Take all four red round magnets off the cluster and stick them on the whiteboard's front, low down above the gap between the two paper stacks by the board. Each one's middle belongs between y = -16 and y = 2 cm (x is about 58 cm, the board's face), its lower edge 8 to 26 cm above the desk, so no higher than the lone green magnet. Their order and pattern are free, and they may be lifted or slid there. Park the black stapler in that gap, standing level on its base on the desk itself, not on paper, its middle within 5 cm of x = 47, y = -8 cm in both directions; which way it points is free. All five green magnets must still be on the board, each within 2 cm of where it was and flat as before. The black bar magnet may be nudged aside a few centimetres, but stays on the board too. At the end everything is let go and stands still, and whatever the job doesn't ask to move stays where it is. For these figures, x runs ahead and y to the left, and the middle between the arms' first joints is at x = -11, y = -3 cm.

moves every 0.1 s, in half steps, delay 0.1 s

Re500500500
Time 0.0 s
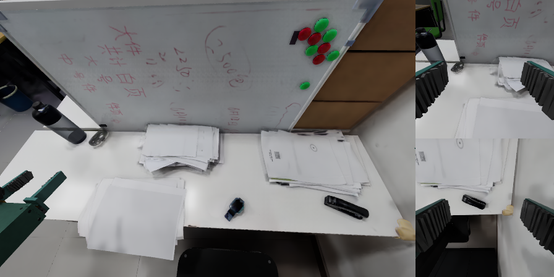C558 R625585290499600503600501492080e630559241 L397587283506539592600497495080e388563143

R502504504500506500500e500500500
R500510504498512498500e498500500
R498514502496518498500e494502498
R496518500496522498500e492504498
R496524500496526498500e490506497
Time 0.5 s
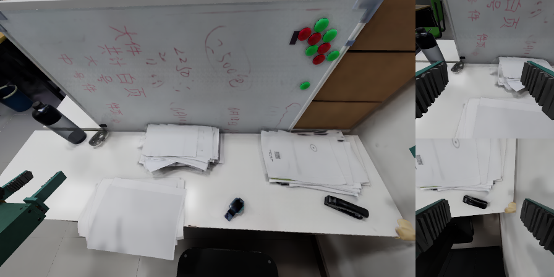C558 R624588290500600500598500482080e629560240 L397587283506539592600497495080e388563143

R494530500494530496500e486506497
R492534500494534494500e484506497
R490536499494536494500e484506495
R490540497492540492500e482506495
R490542495491542490500e480506495
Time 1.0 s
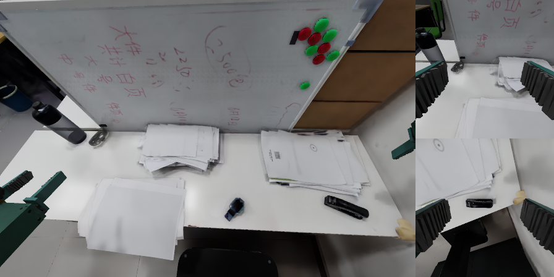C558 R622596289504600494588494452080e624562239 L397587283506539592600497495080e388563143

R490544493493542488500e480508493
R489546491495544486500e479508491
R489548491495544484500e477508491
R489548489495544482500e475508491
R489548487497546482500e475506491
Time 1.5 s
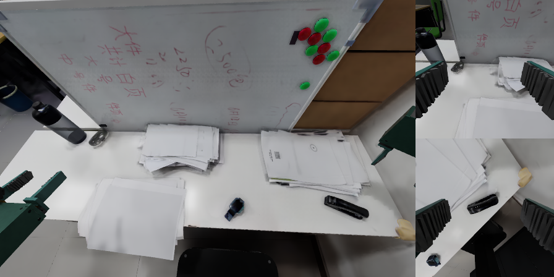C558 R618610286513598484555480419080e618564236 L397587283506539592600497495080e388563143

R489548485497544480500e475508489
R489546483499542478500e475506491
R489544483501540478500e475506489
R491544482503540476500e475506489
R491542482505538476500e475506489
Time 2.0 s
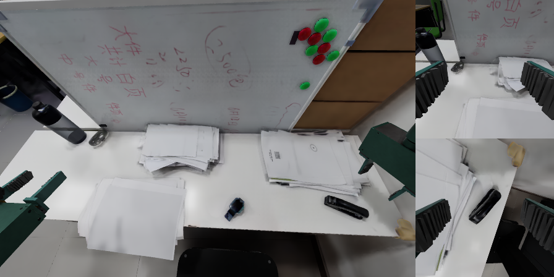C558 R615621282523595477518473405080e612566234 L397587283506539592600497495080e388563143

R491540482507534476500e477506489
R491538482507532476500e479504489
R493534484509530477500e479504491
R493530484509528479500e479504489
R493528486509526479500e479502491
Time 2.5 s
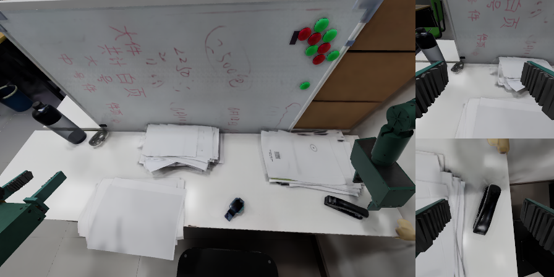C558 R612632276536589474478480404080e605567230 L397587283506539592600497495080e388563143

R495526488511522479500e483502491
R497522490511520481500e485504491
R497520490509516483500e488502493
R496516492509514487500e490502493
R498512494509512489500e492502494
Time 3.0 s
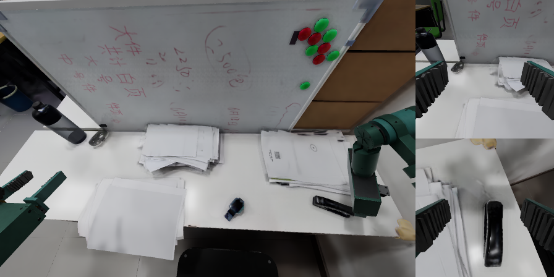C558 R610637273545585474459494409080e601568228 L397587283506539592600497495080e388563143

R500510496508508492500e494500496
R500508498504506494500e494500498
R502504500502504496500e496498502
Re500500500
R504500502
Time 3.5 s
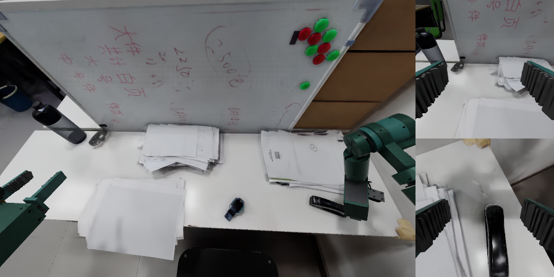C558 R609639272548584475455499411080e599568227 L397587283506539592600497495080e388563143

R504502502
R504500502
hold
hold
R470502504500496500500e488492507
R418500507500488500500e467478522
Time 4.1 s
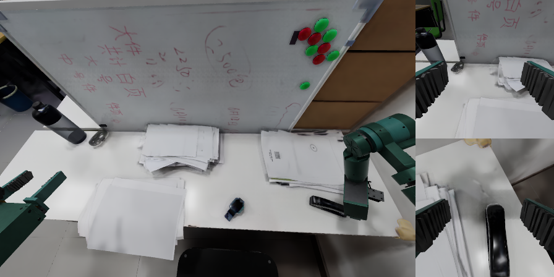C558 R609639272549584475455499411080e598567228 L397587283506539592600497495080e388563143

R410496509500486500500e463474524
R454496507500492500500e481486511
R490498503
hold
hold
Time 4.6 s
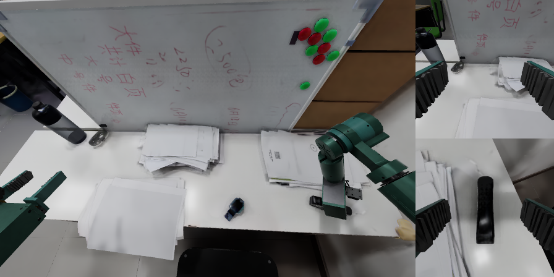C558 R596639273550584479461500408080e593564231 L397587283506539592600497495080e388563143

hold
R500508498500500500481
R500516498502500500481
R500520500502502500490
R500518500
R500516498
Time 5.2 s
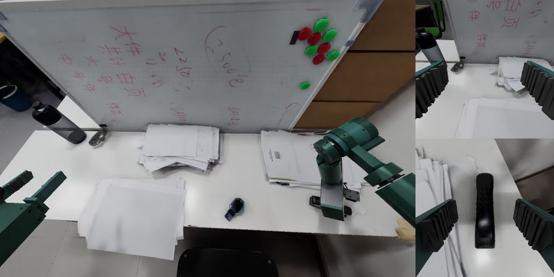C558 R596642273550584479461500408063e593564231 L397587283506539592600497495080e388563143

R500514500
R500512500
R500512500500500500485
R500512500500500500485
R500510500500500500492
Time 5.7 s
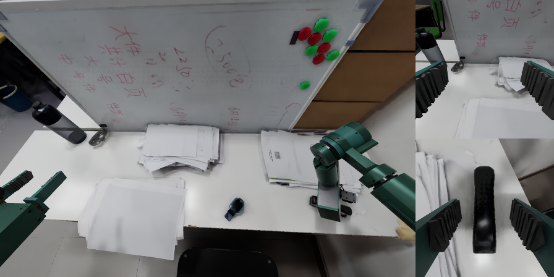C558 R596646273550584479461500408050e592563232 L397587283506539592600497495080e388563143

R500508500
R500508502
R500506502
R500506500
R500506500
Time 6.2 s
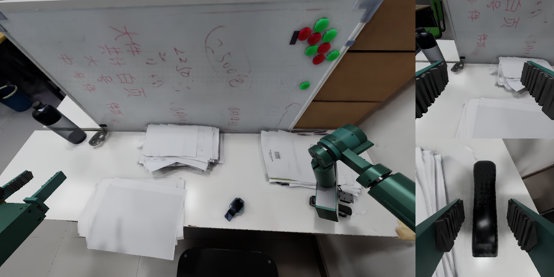C558 R596648273550584479461500408048e592563232 L397587283506539592600497495080e388563143

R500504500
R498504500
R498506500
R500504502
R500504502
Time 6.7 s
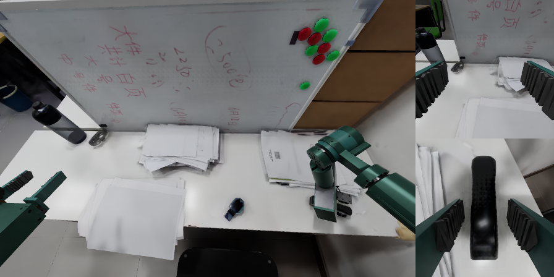C558 R596649273550584479461500408048e591562233 L397587283506539592600497495080e388563143

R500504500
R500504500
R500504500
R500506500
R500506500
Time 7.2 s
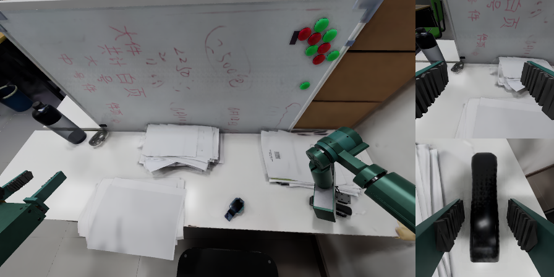C558 R596651273550584479461500408048e591562233 L397587283506539592600497495080e388563143

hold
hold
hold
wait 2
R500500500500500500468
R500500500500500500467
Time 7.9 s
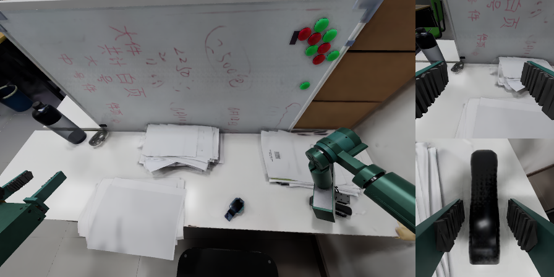C558 R596651273550584479461500408039e591561233 L397587283506539592600497495080e388563143

R500500500500500500477
R500500500500500500488
R500500500500500502488
R500500500500500500488
R500480500
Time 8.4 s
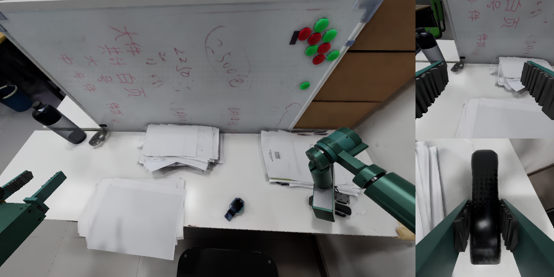C558 R596651273550584479461500408029e591562233 L397587283506539592600497495080e388563143

R500460500
R500426500
R502398498
R502390500
R502390498
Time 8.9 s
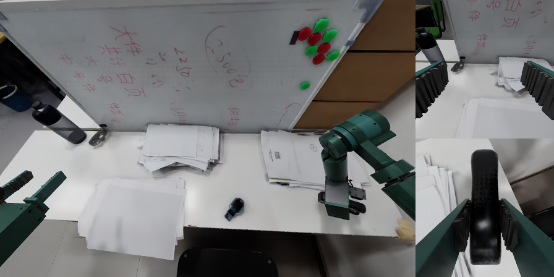C558 R596633273550584479461500408029e594564231 L397587283506539592600497495080e388563143

R502438498
R500484500
hold
hold
hold
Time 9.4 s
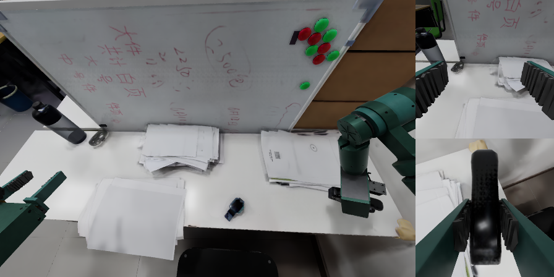C558 R596622273550584479460500408029e596564232 L397587283506539592600497495080e388563143

hold
R500502502500498502490e502500500
R496504506498494504490e502500500
R493508512498486506490e498500500
R487514519498480508490e498500498
R481516525497474510490e498498500
R478518529495468512490e498498500
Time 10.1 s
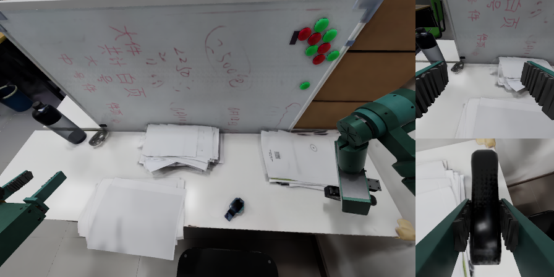C558 R594624276548586483472497404029e596564231 L397587283506539592600497495080e388563143

R472522536497462514490e498500500
R468524538497458516490e496500498
R464524540495454516490e496500498
R459524544497450516490e494498500
R453524547499446514490e496498500
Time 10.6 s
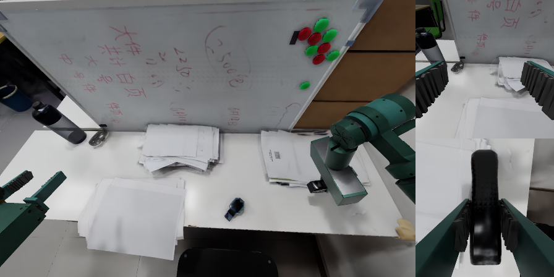C558 R586630286540592497512491401029e595564231 L397587283506539592600497495080e388563143

R449522547499444514490e494498500
R445520547499442514490e494498500
R441518548503440512490e496498500
R439516548505440512490e496500498
R437512548505440510490e494498498
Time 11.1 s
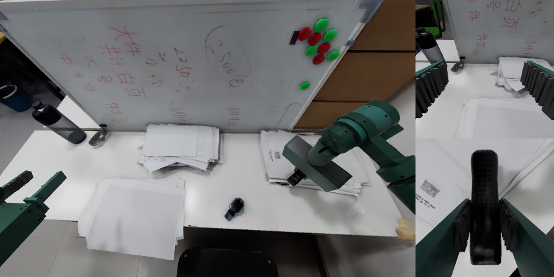C558 R572636299525596515563496423029e594564231 L397587283506539592600497495080e388563143

R435508546506440508490e494498500
R432504544510440507490e496500498
R434502542512442505490e496500498
R436500538512444503490e496498498
R436496536514448503490e494498500
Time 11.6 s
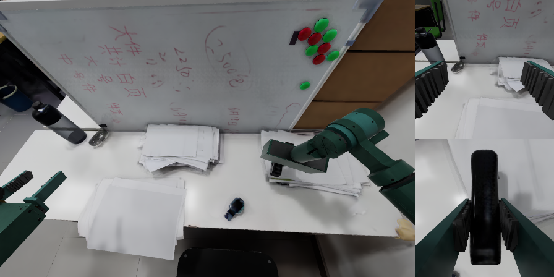C558 R553638311505594532596504474029e592563231 L397587283506539592600497495080e388563143

R440492536516452501490e496498498
R444490531516454499490e496498500
R445488527516458499490e496498500
R451488525516462499490e496500498
R459488522514466499490e496500498
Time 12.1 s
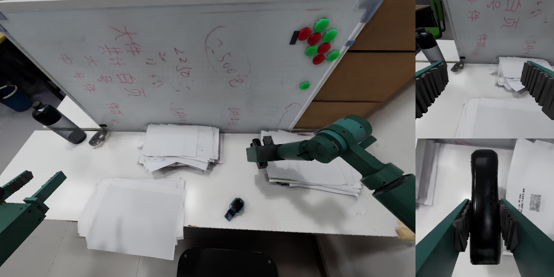C558 R539636318490589544599505513029e591563231 L397587283506539592600497495080e388563143

R463488520514472499490e498500500
R469488516512478499490e498500500
R477490511510482497490e498500500
R482492509508488500490e498500500
R490496505504492500490e500500500
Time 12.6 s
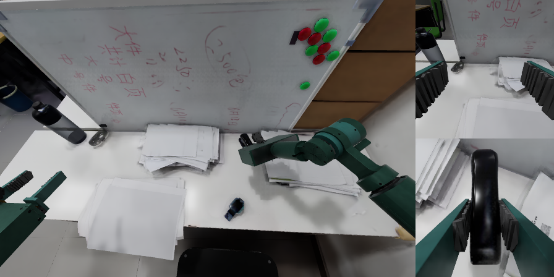C558 R531633322481585550594501535029e590563231 L397587283506539592600497495080e388563143

R496498502e500500500
hold
hold
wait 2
R500512500
R500524500
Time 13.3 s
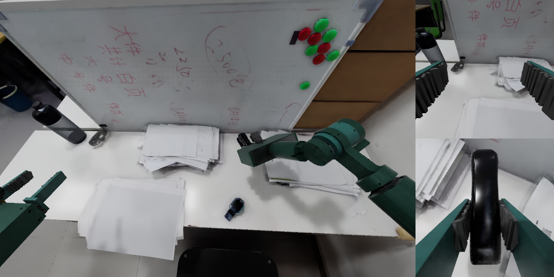C558 R530633323480584550593500537029e590563231 L397587283506539592600497495080e388563143

R498528500
R498526502
R500526502
R500518500
R500518500
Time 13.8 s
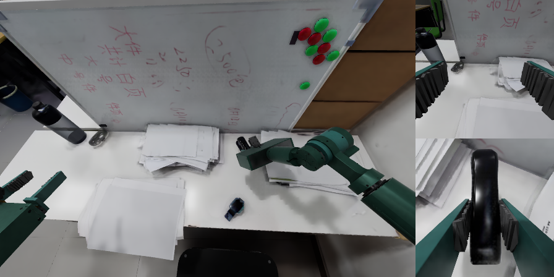C558 R530640323480584550593500537029e589562231 L397587283506539592600497495080e388563143

R498524502
R500526502
R498526500
R500526500
R500518500
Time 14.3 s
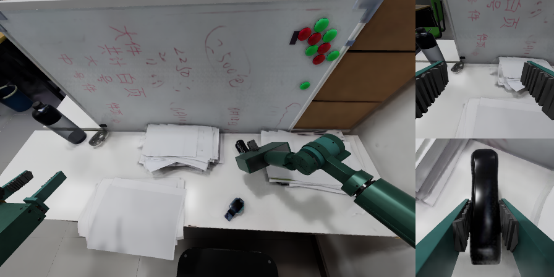C558 R530647323480584550593500537029e587561233 L397587283506539592600497495080e388563143

R500512502
R498510502
R498510500
R498508500
R500502502502502500521e506496508
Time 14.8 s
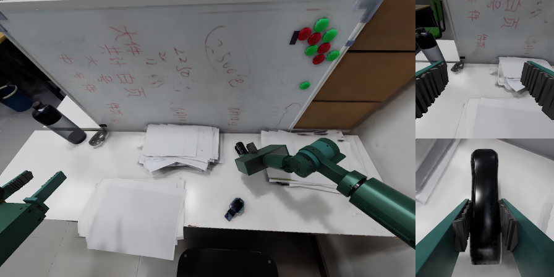C558 R530651323480584550593500537029e586559234 L397587283506539592600497495080e388563143

R500500500502502500521e508498506
R500500500500500500515
hold
hold
hold
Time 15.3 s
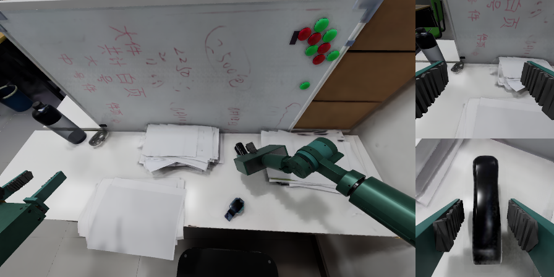C558 R529650323480584551593500537049e587559235 L397587283506539592600497495080e388563143

hold
R500472500
R500442500
R504424504500502506500
R508416506501504512500
R515420511499508522500
R517428515500512528500
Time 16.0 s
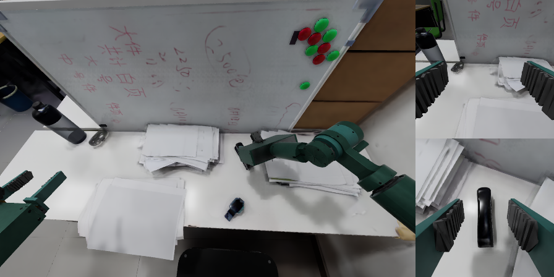C558 R530632325475582552594507535049e594563232 L397587283506539592600497495080e388563143

R521432519500514530500
R519430519500514532500
R519430519500514532495
R517428519500514532495
R519428519500514532500
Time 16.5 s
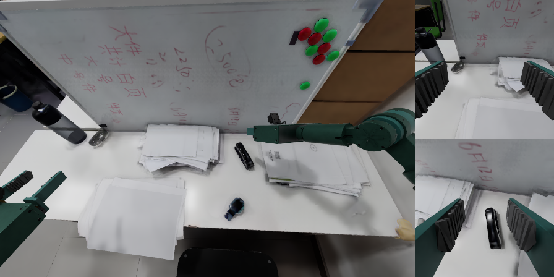C558 R534613329459572556591534523046e605567230 L397587283506539592600497495080e388563143

R519428519500514534500
R519428521500514534500
R517428521500514532500
R517428519500514532495
R517428519500514532495
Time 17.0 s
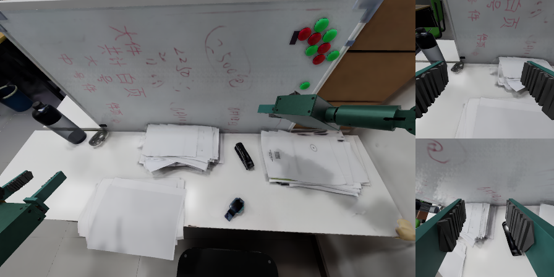C558 R539591335446556562577563511042e610569228 L397587283506539592600497495080e388563143

R517428521500514532500
R517426521500514532500
R517426519500514532500
R517426519500514534500
R517428519500514534495
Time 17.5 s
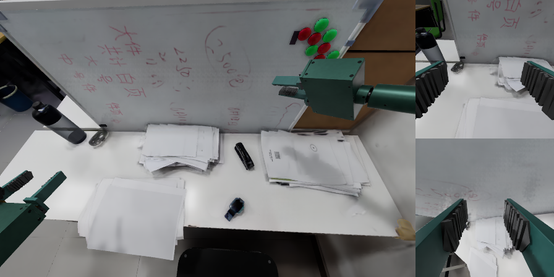C558 R544574340440541569558581502041e610570227 L397587283506539592600497495080e388563143

R517428521500514532495
R515436519499508522500
R513444517501504510500
R513448519
R511450519
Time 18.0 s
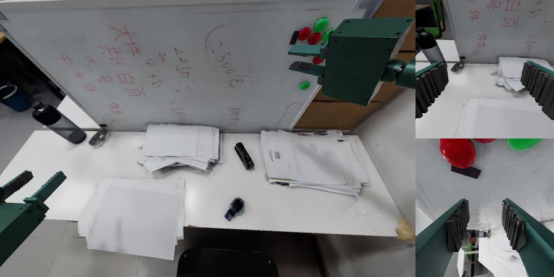C558 R548557345439529574541591498036e608569228 L397587283506539592600497495080e388563143

R507470512
R502492504
hold
hold
hold
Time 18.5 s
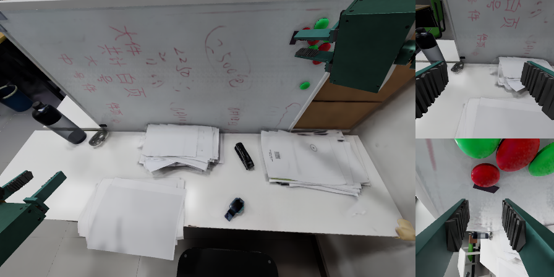C558 R549552347440528575541591498036e608566232 L397587283506539592600497495080e388563143

hold
R500498502
R502498504
R502498504
R502496504
R502496504
R504498504
R504498502
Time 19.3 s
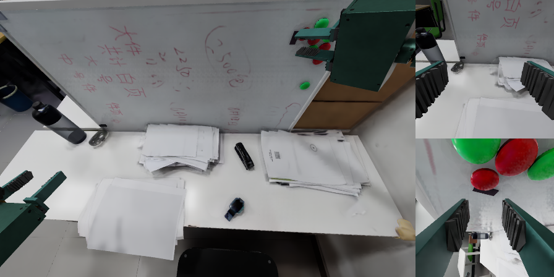C558 R550551348440528575541591498036e608566233 L397587283506539592600497495080e388563143

R502498502
R502496504
R502496504498500502500
R502496504
R502496504
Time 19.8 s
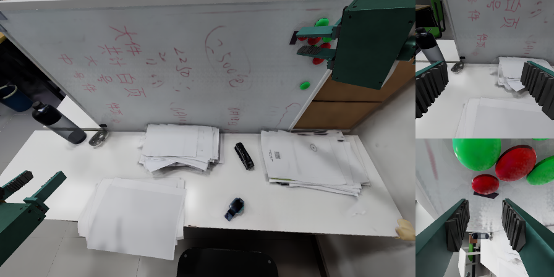C558 R550551349440529574540592498036e609565234 L397587283506539592600497495080e388563143

R504496504
R504498504
R502498504
R502496504
R502498504
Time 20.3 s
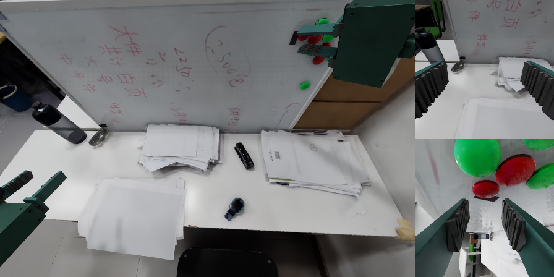C558 R551550350439529574540592497036e609565235 L397587283506539592600497495080e388563143

R502498504
R500500504
R500500506
R500500506
R500498504
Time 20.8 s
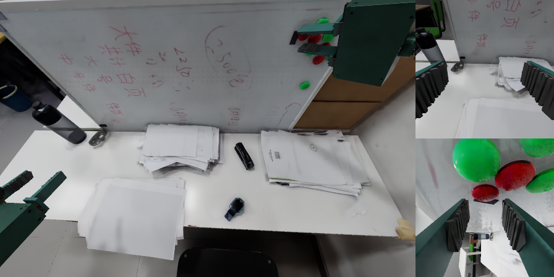C558 R551550351439529574540592497036e609564235 L397587283506539592600497495080e388563143

R500498504
R500498506
R500498506
R500500504
R500500504
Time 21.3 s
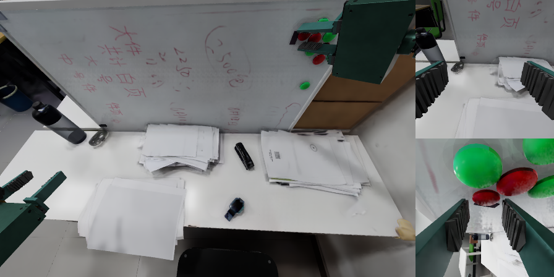C558 R552550352439529574540592497036e609564236 L397587283506539592600497495080e388563143

R500498506
R500498506
R500498506
R500500500
R500500500
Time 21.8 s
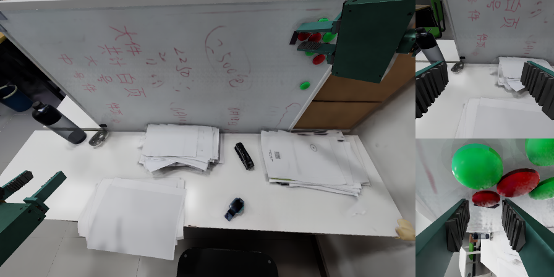C558 R551550352439529573540591498036e610563237 L397587283506539592600497495080e388563143

R507498514
R502498504
hold
R502498498
hold
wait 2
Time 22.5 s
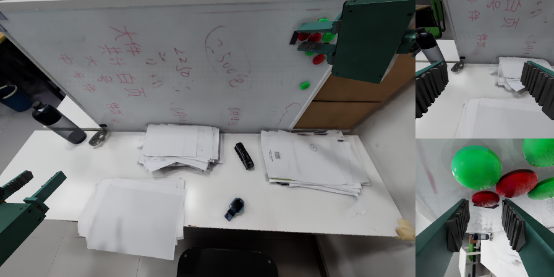C558 R552550352439529574540592497036e609564237 L397587283506539592600497495080e388563143

hold
R500500502500500500480
R500500502500500500480
R500498500500500500488
R500500500500500500490
R500500500500500500490
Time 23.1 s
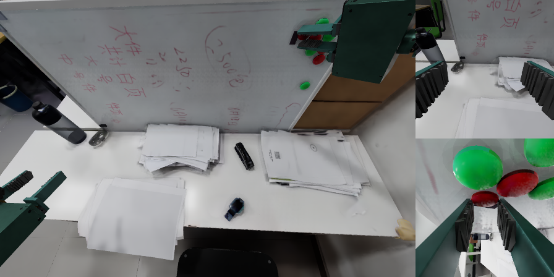C558 R552550352439529574540592497026e609564236 L397587283506539592600497495080e388563143

R500500500500500500490
R499502490
R499504480
R499504484
R498474460
R496444432
R497464456
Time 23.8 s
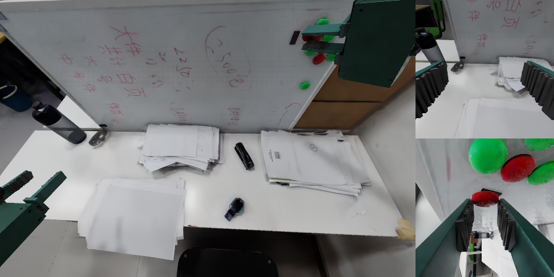C558 R552546345439529574540592497026e610566234 L397587283506539592600497495080e388563143

R499494488
hold
hold
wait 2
R496510504e498500500
R487532517498500498490e494502496
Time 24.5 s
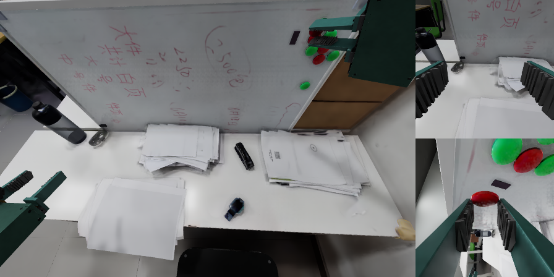C558 R551543342439529574540592497026e609566233 L397587283506539592600497495080e388563143

R476562527498502496490e486502495
R462592532498502492490e477504489
R452620531497502488490e473506486
R447638523497502484490e469506484
R444650509499500480490e469504484
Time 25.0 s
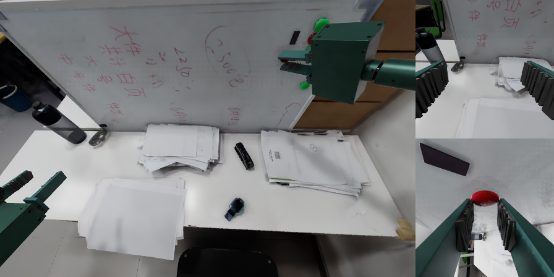C558 R543566349443534575547588495026e604567230 L397587283506539592600497495080e388563143

R442650495499498478490e471504484
R447642483499498478490e473504486
R457620476501496480490e475502485
R469590476501496484490e481502489
R481552483499498490490e490502493
